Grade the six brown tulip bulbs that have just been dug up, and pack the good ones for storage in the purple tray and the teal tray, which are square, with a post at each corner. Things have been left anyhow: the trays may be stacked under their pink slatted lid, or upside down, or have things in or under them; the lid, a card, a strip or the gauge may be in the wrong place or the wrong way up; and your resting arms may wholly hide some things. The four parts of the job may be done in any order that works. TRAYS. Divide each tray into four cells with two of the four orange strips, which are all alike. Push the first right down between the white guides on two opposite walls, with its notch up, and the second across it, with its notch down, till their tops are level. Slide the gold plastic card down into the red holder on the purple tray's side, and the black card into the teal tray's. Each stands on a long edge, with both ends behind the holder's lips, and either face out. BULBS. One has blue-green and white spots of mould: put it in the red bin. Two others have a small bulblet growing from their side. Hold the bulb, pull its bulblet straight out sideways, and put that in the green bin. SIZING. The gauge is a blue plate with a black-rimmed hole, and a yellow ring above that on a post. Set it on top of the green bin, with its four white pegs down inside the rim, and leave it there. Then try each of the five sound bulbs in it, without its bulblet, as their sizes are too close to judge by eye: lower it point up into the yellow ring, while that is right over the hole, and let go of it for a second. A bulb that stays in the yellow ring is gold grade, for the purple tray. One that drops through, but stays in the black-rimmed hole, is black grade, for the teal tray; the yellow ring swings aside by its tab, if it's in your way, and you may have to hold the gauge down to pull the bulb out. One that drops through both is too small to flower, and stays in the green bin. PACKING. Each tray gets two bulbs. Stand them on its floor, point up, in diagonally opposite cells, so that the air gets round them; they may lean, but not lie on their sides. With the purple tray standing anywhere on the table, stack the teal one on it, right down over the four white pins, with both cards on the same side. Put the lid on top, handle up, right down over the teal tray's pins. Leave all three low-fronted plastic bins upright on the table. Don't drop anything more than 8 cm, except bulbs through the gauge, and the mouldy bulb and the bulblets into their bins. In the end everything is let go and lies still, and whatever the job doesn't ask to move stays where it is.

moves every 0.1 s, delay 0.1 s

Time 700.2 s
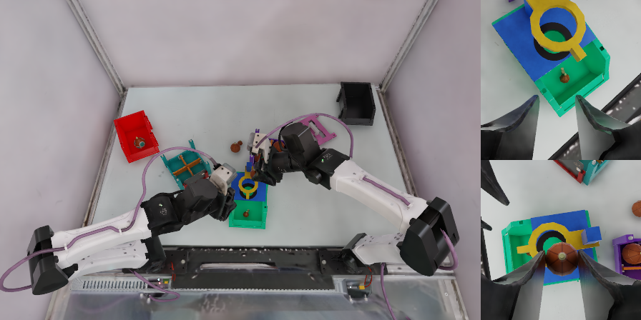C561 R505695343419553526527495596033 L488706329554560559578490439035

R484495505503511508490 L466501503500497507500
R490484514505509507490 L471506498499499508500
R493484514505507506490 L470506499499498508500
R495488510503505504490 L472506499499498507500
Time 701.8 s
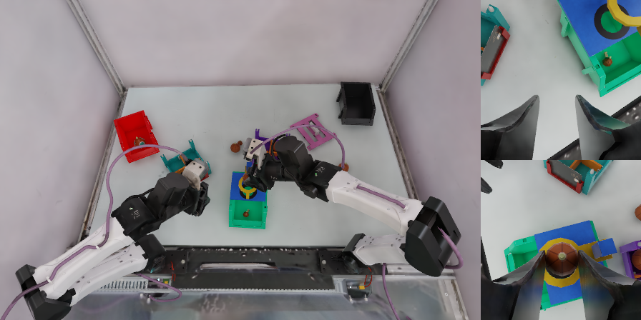C561 R499698341419548535537496593033 L468706333542563566586496449035

L495503498499501503500
L496502499
L498500500
hold
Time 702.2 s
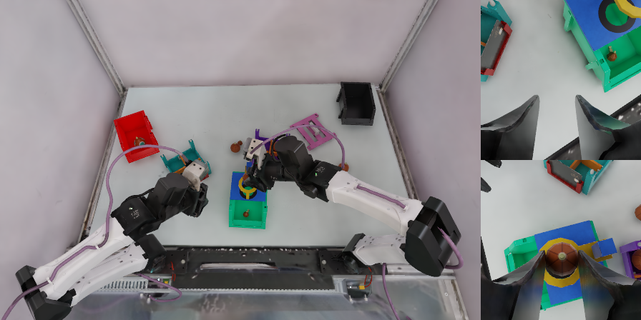C561 R499698341419548535537496593033 L466707332540565565586498448035

hold
hold
L501498501
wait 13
R500505499
R499509499
R499513499
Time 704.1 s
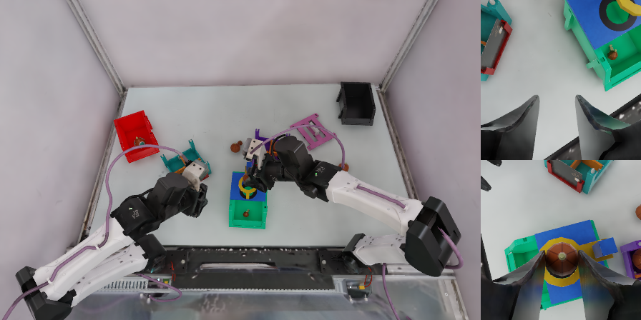C561 R499698341419548534537497593033 L466707332540565564585498448035

R499514500
R497508501
R496507502
R496507503
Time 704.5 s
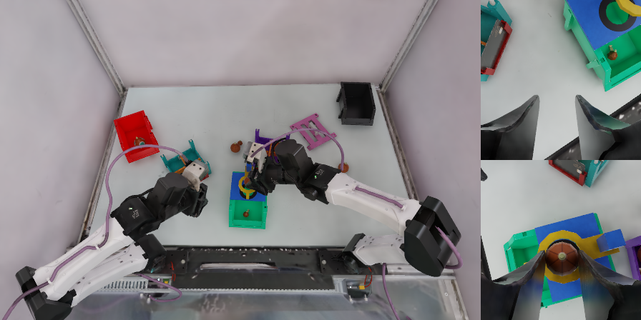C561 R500701340420549534537497593033 L466707332540565564585498448035

R496511502
R496512502
R496509502
R496507502
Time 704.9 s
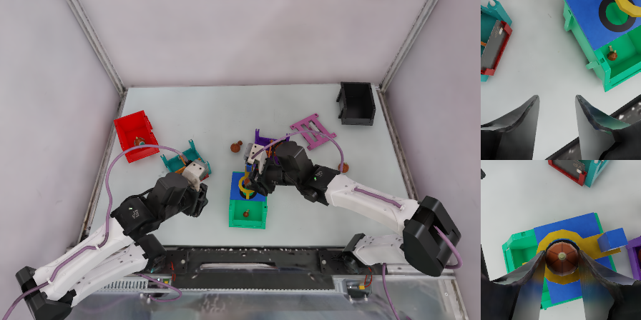C561 R500703340419548534537497593033 L466707332540565564585498448035

R496506502
R496507502
R497507502
R497507502
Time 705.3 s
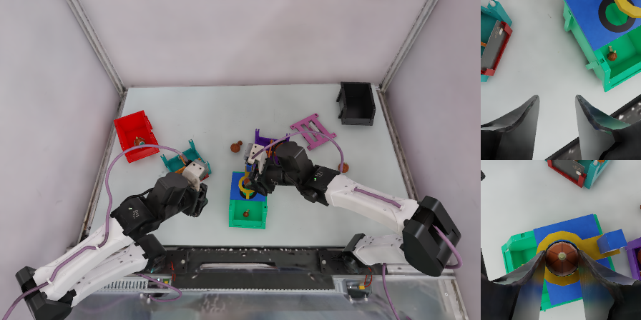C561 R500703340419547534537496593033 L466706332540565564585498448035

R497507501
R498505501
R499502500
hold
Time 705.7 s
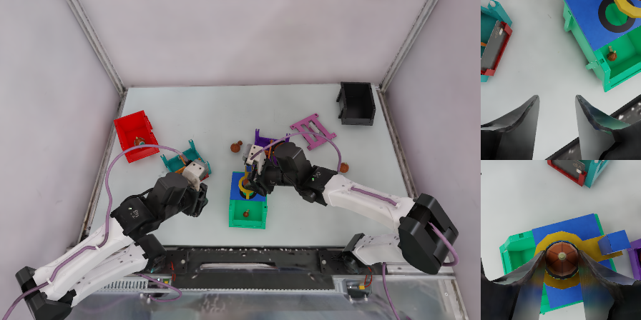C561 R499705340419548534537497593033 L466706332541565564585498448035

hold
R500500500500500499514
R500500500500500499514
R501500500500500499514
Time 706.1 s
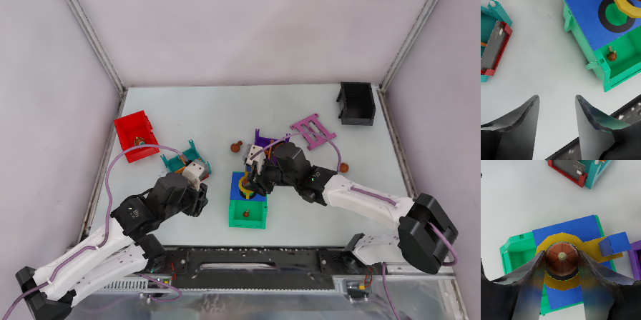C561 R499704340419548534537496593038 L466706332541565564585498448035

hold
hold
hold
hold
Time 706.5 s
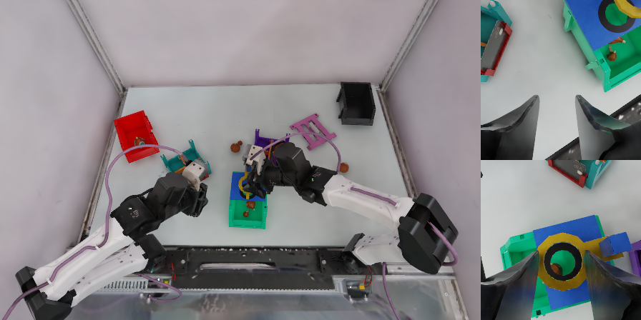C561 R499704340419548534537496593046 L466706332541565564585498448035

hold
hold
hold
R500498502
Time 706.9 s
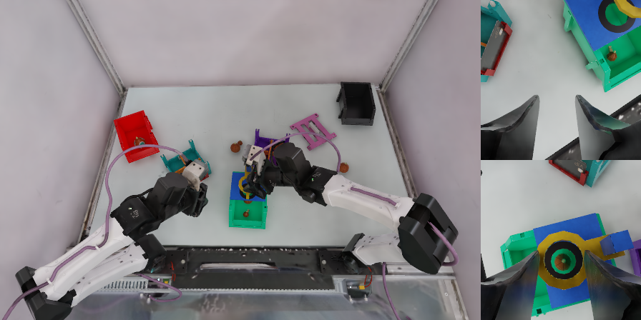C561 R499705340419548534537497593046 L466706332541565564585498448035

R499498502
R499498502
R499498502
R499498502
R499498501
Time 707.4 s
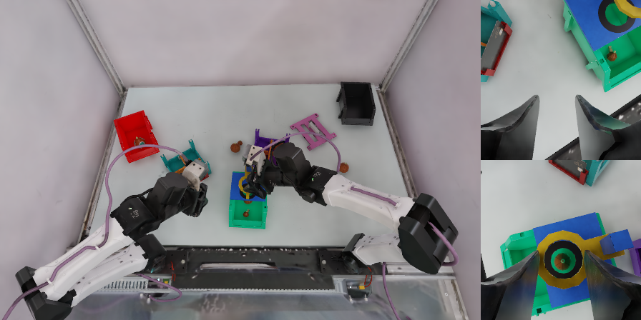C561 R499705340419549534537497593046 L466706332541565564585498448035

hold
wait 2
R511491500500501499500
R522481500500501498500
R538479506501503495500
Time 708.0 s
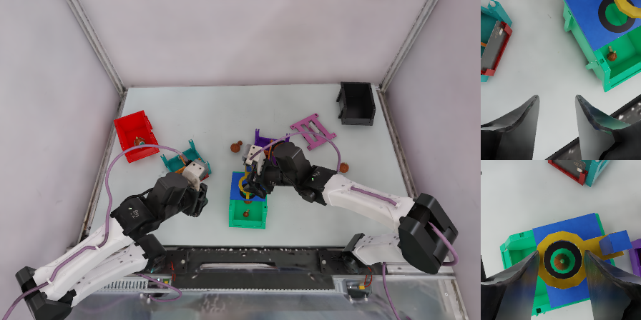C561 R500705340420550534537496593046 L466706332541565564585498448035

R550477511502504493500
R561489515501504489500
R568503516498503485500
R574516514496502484500
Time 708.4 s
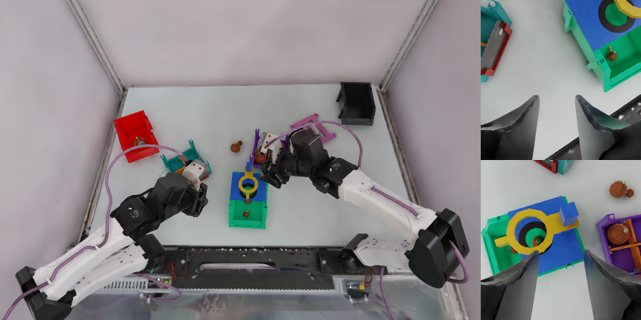C561 R511697346425551541543491590046 L466706332541565564585498448035

R576520511494501484500
R575521507494500487506
R572520506493498489506
R569524507493497492506
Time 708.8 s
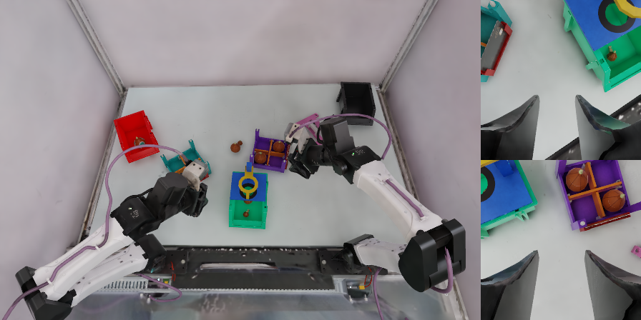C561 R538702356440565548551484585049 L466706332541565564585498448035

R567527507491497494500
R564530507492497497500
R562528507492497500500
R559530509494497503500
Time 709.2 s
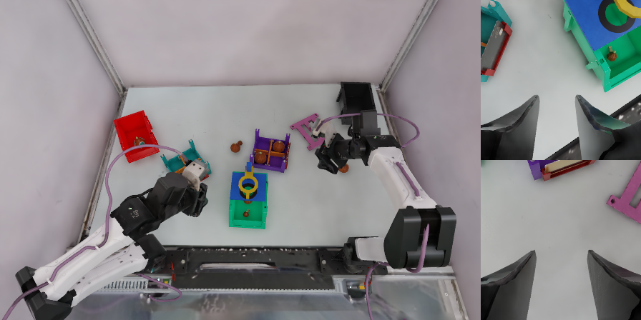C561 R563710363450574546555486582053 L466706332541565564585498448035

R556531510495498505500
R553535509497498507505
R550538509498499508505
R529525504500498508500
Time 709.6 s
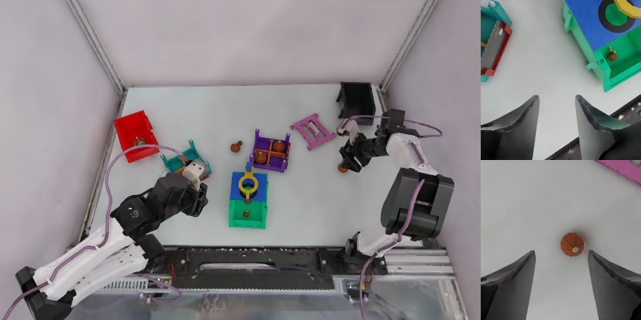C561 R585721369453577543558491581055 L466706332541565564585498448035

R509511500501497507500
R493497498503496506500
R487492500503496506500
R488492499502497506500
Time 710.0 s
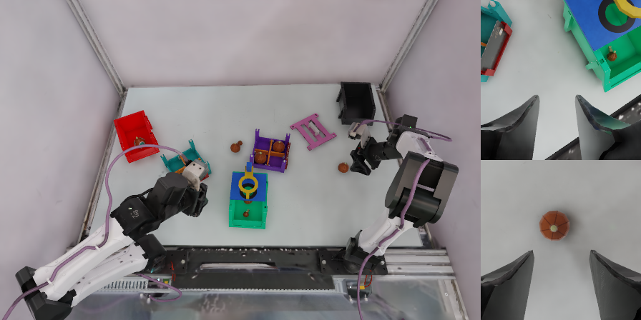C561 R593728370452577542559492580057 L466706332541565564585498448035

R488493498501498506500
R489494497501499506500
R491496496500499505500
R494497496
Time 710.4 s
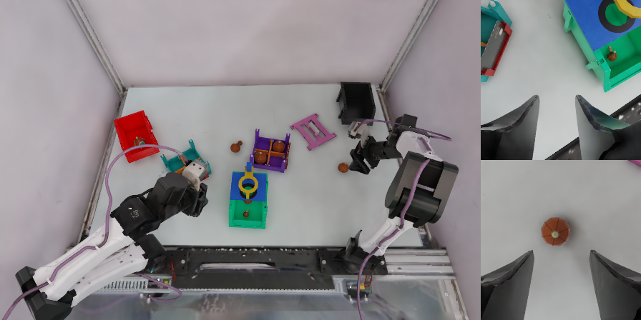C561 R591727370448574543558493581057 L466706332541565564585498448035

R496498496
R499499497
R500499498
hold
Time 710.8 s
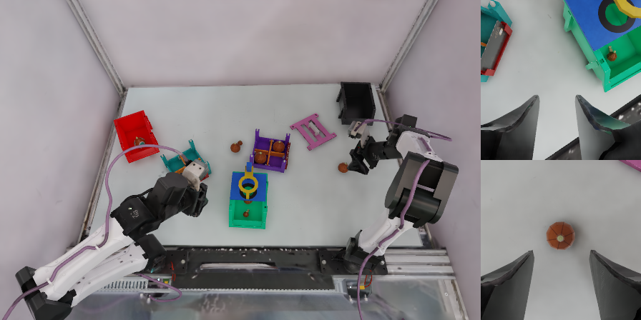C561 R590726370446573543558495582057 L466706332541565564585498448035

R501501498
R501502499
R501502499
R501502499
R501502499
R501502499
R501502499
R501502499
R501502499
R501502499
R501502499
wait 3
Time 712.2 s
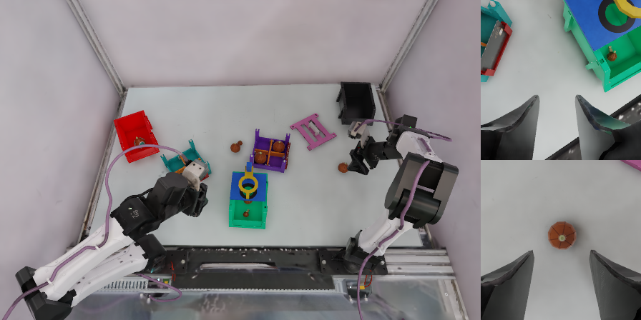C561 R590726369446573543557495582057 L466706332541565564585498448035

hold
R498511502
R495519504
R494523505
R494523508
R495522510
